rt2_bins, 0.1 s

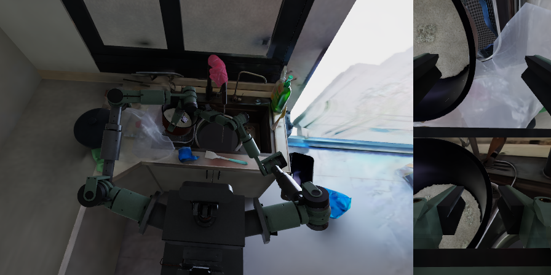R 635 91 311, 63 58 -51, 51 -81 -28, 35. L 485 220 354, 4 33 -94, -96 28 6, 75. Camera -178 -9 1439, 48 3 -88, 7 -100 1

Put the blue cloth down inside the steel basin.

0 111 116 131 118 127 139 133 111 119 127 115 121 137 0
